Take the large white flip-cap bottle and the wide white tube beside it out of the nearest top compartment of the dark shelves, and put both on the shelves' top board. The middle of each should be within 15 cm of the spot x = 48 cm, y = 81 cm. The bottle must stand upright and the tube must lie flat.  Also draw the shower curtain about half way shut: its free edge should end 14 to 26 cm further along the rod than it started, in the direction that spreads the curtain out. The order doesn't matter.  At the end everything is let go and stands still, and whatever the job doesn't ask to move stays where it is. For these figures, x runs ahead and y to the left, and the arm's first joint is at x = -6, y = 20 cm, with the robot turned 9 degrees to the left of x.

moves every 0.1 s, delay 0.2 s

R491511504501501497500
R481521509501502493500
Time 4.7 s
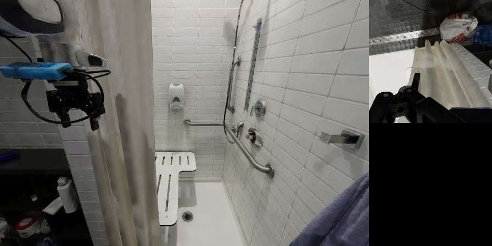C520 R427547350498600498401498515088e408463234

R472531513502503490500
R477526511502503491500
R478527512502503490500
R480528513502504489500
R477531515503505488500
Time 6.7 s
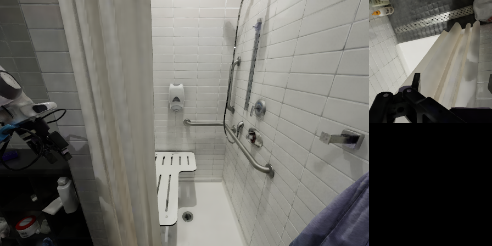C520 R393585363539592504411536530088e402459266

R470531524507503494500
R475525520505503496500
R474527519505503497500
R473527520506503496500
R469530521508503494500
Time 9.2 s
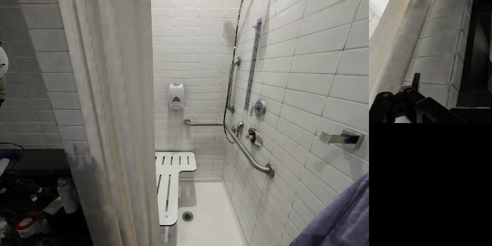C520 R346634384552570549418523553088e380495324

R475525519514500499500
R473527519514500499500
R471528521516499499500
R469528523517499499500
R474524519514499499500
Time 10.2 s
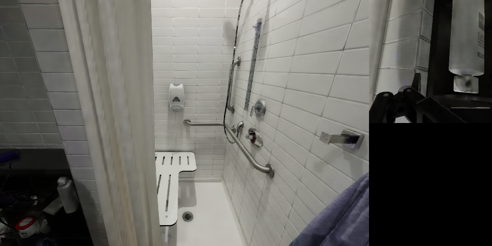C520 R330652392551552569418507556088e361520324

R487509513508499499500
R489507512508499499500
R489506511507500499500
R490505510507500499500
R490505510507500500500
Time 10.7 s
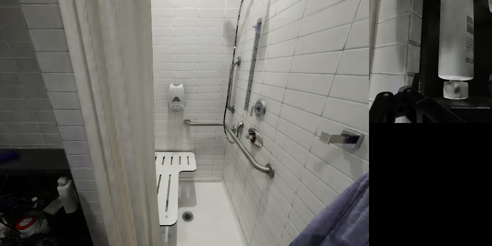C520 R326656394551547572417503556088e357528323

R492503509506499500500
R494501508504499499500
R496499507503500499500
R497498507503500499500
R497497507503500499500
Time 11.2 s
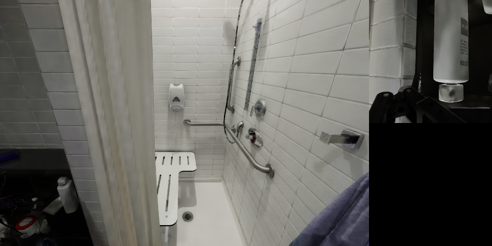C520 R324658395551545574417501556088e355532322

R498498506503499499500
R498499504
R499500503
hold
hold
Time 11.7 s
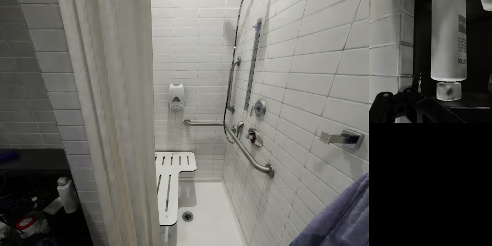C520 R323658396551543575417500556088e355533322

hold
hold
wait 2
R507504512
R513508525
R513509525
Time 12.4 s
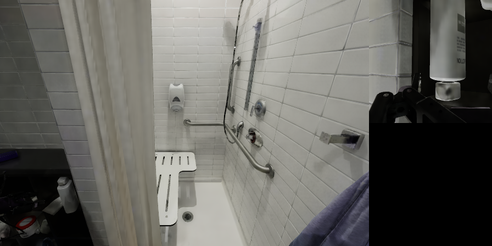C520 R323658397551542575417500556088e355534322

R516515531
R516519532497500501500
R512518527496500501500
R511519525496500501500
R509518522496499501500
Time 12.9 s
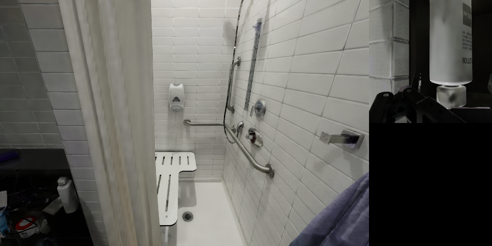C520 R330660407552539576418499557088e357537324

R508517520496499501500
R505515515496499501500
R505514514496499501500
R503513512496498500500
R503512512496498500500
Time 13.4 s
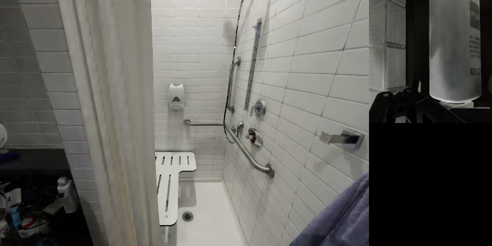C520 R334664413552540576418498557088e359541326

R503512511496498500500
R503511510496499501500
R503511509496499501500
R503511509496499501500
R502510509496499501500
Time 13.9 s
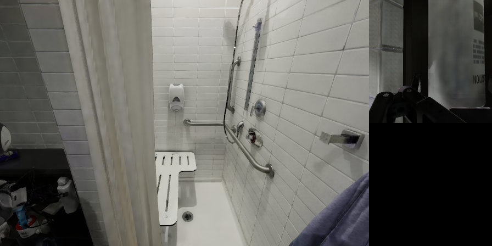C520 R336665417552539576418499557088e360544327

R501509507496499501500e509506507
R500508505496498501500e509504506
R499508503495499501500
R499507501495499501500
R498506500495500501500
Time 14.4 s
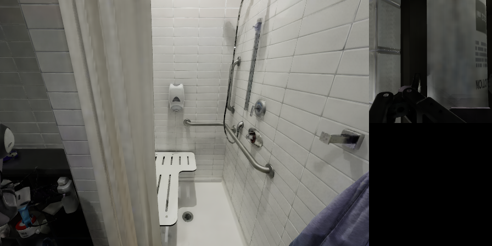C520 R337666419551539576417498556088e361545327

R497506500496499501500
R498505500496500501500
R499504500
R500503500
hold
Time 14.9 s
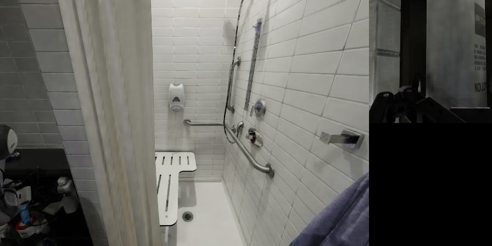C520 R337667419551542575417500556088e362545328

hold
hold
hold
hold
hold
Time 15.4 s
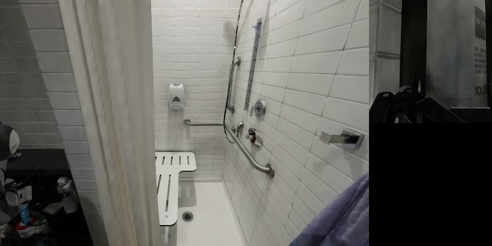C520 R337668419551543575417500556088e363545329

R500499500501500500460
R500499500501500500460
R500499500501500500460
R500499500501500499460
R501500499500500500460
R501500499500500500460
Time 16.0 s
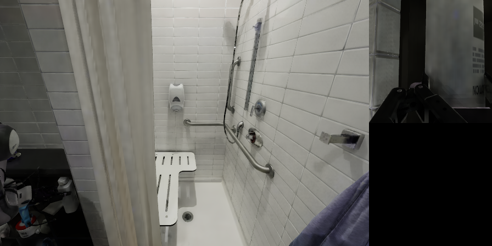C520 R336668419551543575417500556068e363545329

R501500499500500500460
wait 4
R501495499
R501491498
R500490489
R500490481
R500489468
R500489457
R502484448
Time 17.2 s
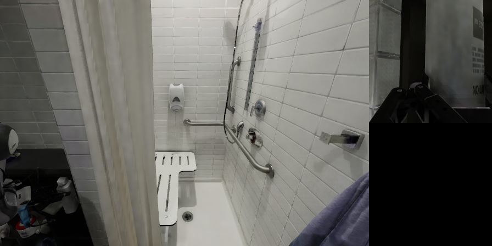C520 R336668417550543575417500556069e362544328

R503479444
R505476450
R506457461
R507435474502502498490
R507412487503502498490
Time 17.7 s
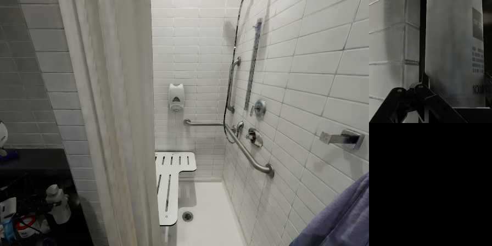C520 R335669400549545575416500555068e360536326

R507421494503501499490e514433498
R508415496e519428496
R511413496
R512429496
R512422495500501497490
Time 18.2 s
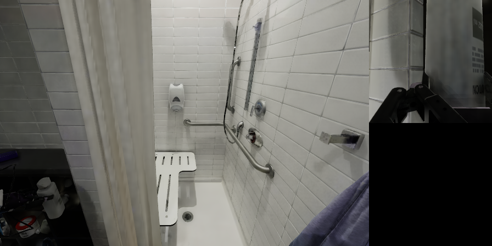C520 R334649398549544575417498555068e362520325

R510416495500501497490
R509430494500501497490
R509421495501501497490
R510415495501501497490
R510430495501501497490
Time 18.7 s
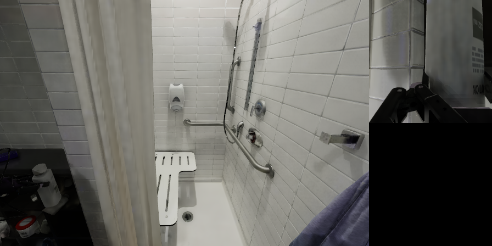C520 R334630398549544575417498556068e367504322

R510422495501500497490
R510417498501500497490
R510409500501500497490
R510424500
R508423508
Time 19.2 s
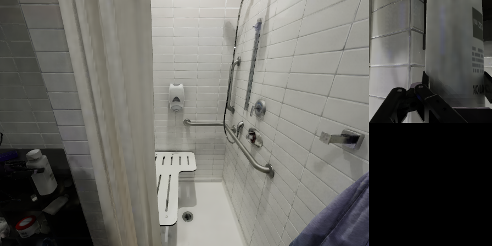C520 R334609399550544575417499556068e372491316

R507423514
R506440512
R506455507
R504471502
R503481498
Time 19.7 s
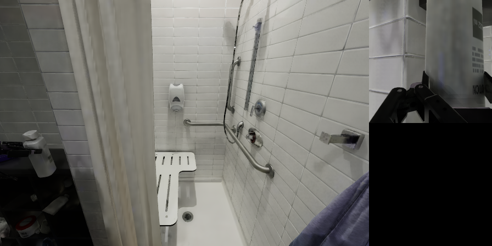C520 R335589404551542575417499556068e378482311

R503485497
R503484497
R503484497
R504486498
R504490498
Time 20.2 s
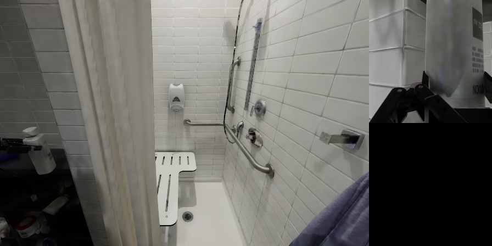C520 R335587404551543575417500556068e379480309

R503496499
hold
R500503500
R499503501
R498502501
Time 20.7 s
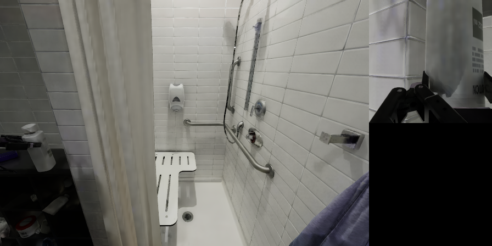C520 R336584403551542575417500556068e380478308

R498502502
R498502502
R498502502
R498502502
R498502502
R498502502
R498502517
R497503532
R497503542
R497504551
R497505556
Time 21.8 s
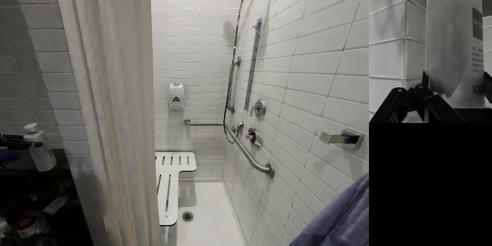C520 R336584407551543574418499557068e380480310

R496505554
R495508551
R494509546
R493510540
R493508531
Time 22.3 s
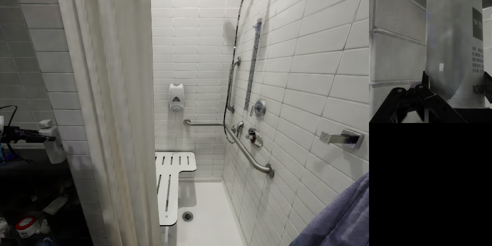C520 R337586423552544574418499558068e380486316

R493510524
R494512518
R494513515501498498490
R495512513501498498490
R495511512501498498490
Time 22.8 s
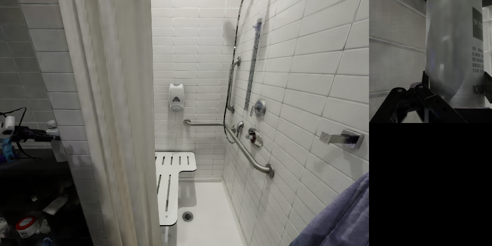C520 R336590430552544573418499558068e379492321

R495506511501497498490
R496506510502497498490
R496506508502497498490
R496507508502497498490
R496505507502498499490
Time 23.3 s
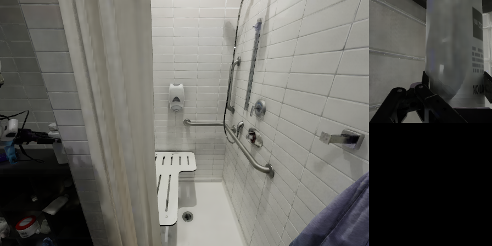C520 R336593431552544573418500558068e378495323

R495503507502498499490
R495501507502498499490
R495499507502498499490
R496499506502498499490
R496499506502498499490
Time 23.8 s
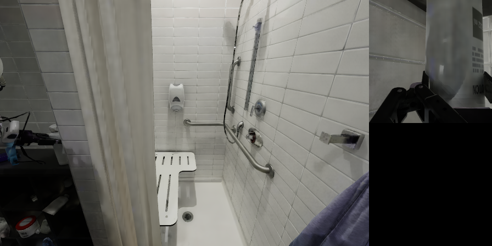C520 R336595432552544573418500558068e377496323

R496500505502498499490
R497500503
R498501502
hold
hold
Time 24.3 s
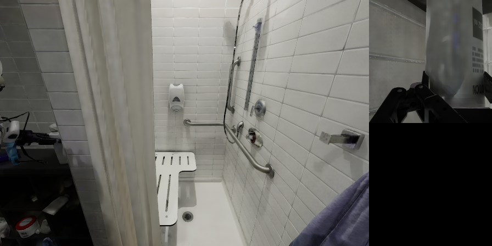C520 R335595433551543575417500556068e377496323

hold
hold
R501500499500500500520
R501500499500500500520
R501500499500500500520
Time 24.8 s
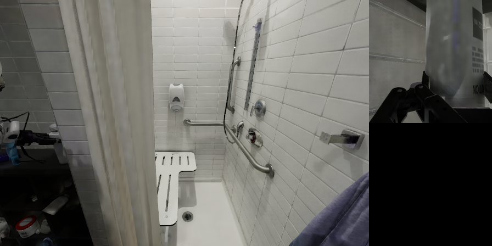C520 R335595433551542575417500556068e376497323

R501501498500500500513
R502504496
R502505495
R502505495
R502505495
